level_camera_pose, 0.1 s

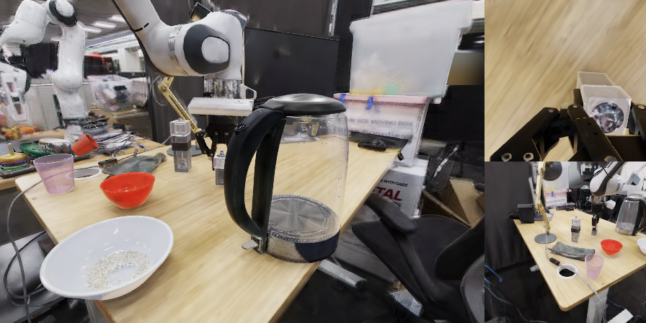R -49 215 588, -2 100 -1, -100 -2 7, 38. Camera 268, 1 32 95, 100 -2 0
R488554397498600499400498507038

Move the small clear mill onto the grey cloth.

R485547397500600500400500509000
